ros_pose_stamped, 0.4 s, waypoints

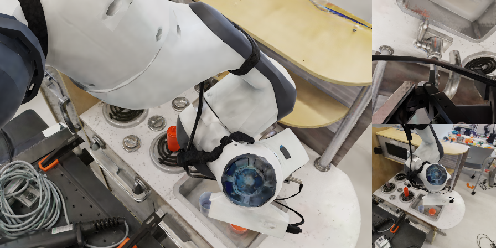R 600 -168 186, 48 25 -84, -50 86 -3, 55. Camera 238 -348 898, 37 41 -83, 74 -67 0
pose: {position: {x: 0.5999, y: -0.1677, z: 0.1864}, orientation: {x: -0.255, y: 0.925, z: 0.059, w: 0.274}}
gripper: {position: 0.0551}

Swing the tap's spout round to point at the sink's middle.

pose: {position: {x: 0.5884, y: -0.1641, z: 0.1912}, orientation: {x: -0.255, y: 0.926, z: 0.072, w: 0.267}}
gripper: {position: 0.0553}
